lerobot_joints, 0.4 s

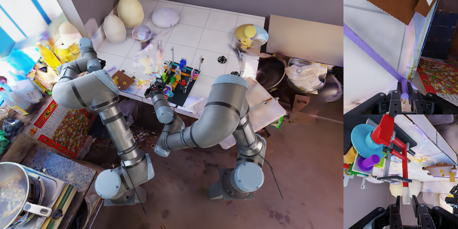R joints -24 -120 -120 27 44 -162, 551 117 175, 89 23 -39, -30 95 -12, 27. L joints -66 -136 -72 -54 102 126, 755 560 44, 5 25 -97, -98 21 0, 16. Camera -122 18 1068, 47 0 -89, -4 -100 -2
{"right_j1.pos": -24.3, "right_j2.pos": -120.3, "right_j3.pos": -120.4, "right_j4.pos": 26.6, "right_j5.pos": 44.3, "right_j6.pos": -162.0, "right_grip.pos": 30, "left_j1.pos": -66.0, "left_j2.pos": -135.9, "left_j3.pos": -71.7, "left_j4.pos": -53.6, "left_j5.pos": 102.2, "left_j6.pos": 126.4, "left_grip.pos": 18}

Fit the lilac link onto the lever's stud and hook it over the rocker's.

{"right_j1.pos": -24.3, "right_j2.pos": -120.3, "right_j3.pos": -120.4, "right_j4.pos": 26.6, "right_j5.pos": 44.3, "right_j6.pos": -162.0, "right_grip.pos": 31, "left_j1.pos": -66.0, "left_j2.pos": -135.3, "left_j3.pos": -71.4, "left_j4.pos": -54.2, "left_j5.pos": 102.3, "left_j6.pos": 126.3, "left_grip.pos": 0}
